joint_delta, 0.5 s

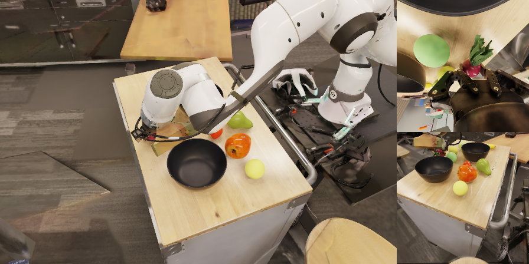R joints 19 45 -22 -78 -13 125 84, 757 -52 28, 9 -43 -90, 96 26 -3, 51. Camera 843 557 728, -25 -60 -76, -92 38 0

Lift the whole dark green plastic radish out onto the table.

R503497498485498526517511
